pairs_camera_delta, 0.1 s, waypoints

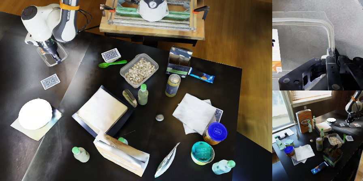R -418 -159 1147, 0 43 90, 61 71 -35, 5. Camera 1001, 0 -45 -89

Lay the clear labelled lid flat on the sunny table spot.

position x=-1 y=+9 z=+13 rotation rx=-0.8 ry=-0.8 rz=-2.1 grip=-5
